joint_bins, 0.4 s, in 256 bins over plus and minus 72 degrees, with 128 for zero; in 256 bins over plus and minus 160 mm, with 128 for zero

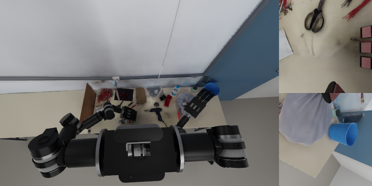R joints 95 -76 -132 -111 -90 87 62, 352 -489 291, 94 -2 -35, -1 -100 0, 117, tips -37 84 167, 68 210 227, 65 238 202, 64 257 170. L joints 44 80 152 89 108 69 40, 265 151 90, -78 8 -61, -55 37 75, 82, tips -27 -96 160, -6 -180 187, -11 -202 162, -12 -221 132. Camera 6 -9 1386, 39 -1 -92, -5 -100 -1

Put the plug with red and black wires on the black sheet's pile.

128 128 128 128 128 128 128 255 128 128 128 128 128 128 128 128 128 128 128 128 118 131 126 105 96 145 173 171 128 128 128 128 128 128 128 128 128 128 128 128
